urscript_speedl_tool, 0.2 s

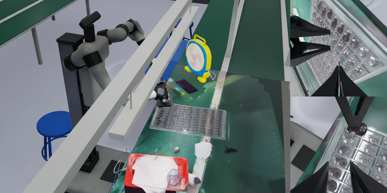R 110 1220 1684, -14 81 57, 98 3 20, 33. L 115 1199 1756, 23 68 -70, -21 74 64, 1. Camera 1285, 0 56 83, 100 0 0

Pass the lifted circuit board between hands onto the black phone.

speedl(in_tool([-0.079, -0.048, -0.051, -0.14, -0.53, 0.40]), a=5) # right
rq_move(185) # right
speedl(in_tool([-0.095, 0.036, -0.031, -0.06, -0.26, -0.33]), a=5) # left
rq_move(255) # left
